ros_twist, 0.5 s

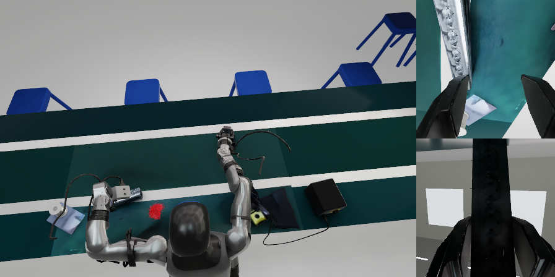R 515 -170 186, 91 -24 -33, 25 97 -2, 35. L 220 349 147, -2 9 -100, -97 -23 0, 51. Camera -98 -43 1153, 51 -3 -86, -9 -100 -2

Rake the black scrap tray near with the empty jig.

right_twist: {linear: {x: -0.045, y: 0.016, z: -0.061}, angular: {x: 0.00, y: -0.01, z: 0.01}}
right_gripper: {position: 0.000}
left_twist: {linear: {x: 0.000, y: 0.000, z: 0.000}, angular: {x: 0.00, y: 0.00, z: 0.00}}
left_gripper: {position: 0.052}
